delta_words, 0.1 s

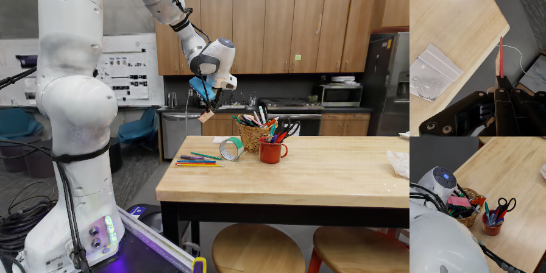R 13 156 1022, -21 81 55, -58 -55 60, 2. Camera 317, -1 27 96, 100 2 0

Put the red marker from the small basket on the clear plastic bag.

R down 33 away 7 tipaway 7 cw 9 tipleft 8 close 2
